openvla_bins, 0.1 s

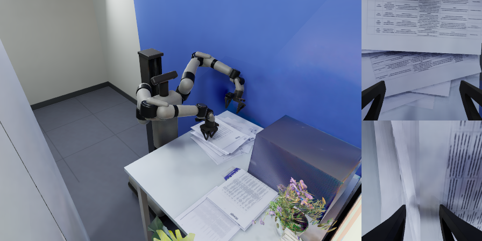R 170 102 1414, 0 83 56, 78 -35 51, 38. L 341 -74 1539, -31 91 27, -66 -42 62, 87. Base. Camera 933, 0 -83 -56

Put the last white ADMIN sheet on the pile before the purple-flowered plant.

128 129 129 128 128 128 110 128 128 128 128 128 128 254 128 128 128
